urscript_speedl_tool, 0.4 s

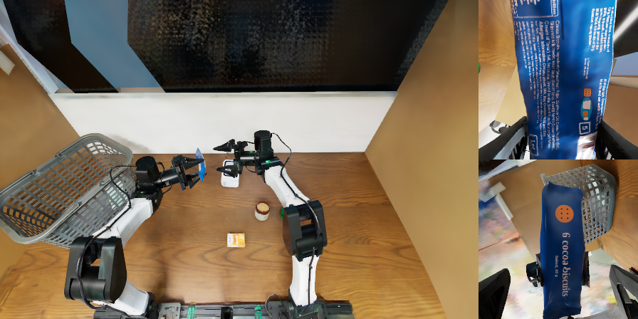R -78 602 506, -99 13 8, 10 94 -33, 86. L -136 599 463, 91 5 42, -10 -94 32, 54. Camera 916, 0 77 64, 100 0 0

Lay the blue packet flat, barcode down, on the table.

speedl(in_tool([0.000, 0.000, 0.000, 0.00, 0.00, 0.00]), a=5) # right
rq_move(29) # right
speedl(in_tool([-0.002, 0.001, 0.001, 0.00, -0.02, -0.01]), a=5) # left
rq_move(121) # left
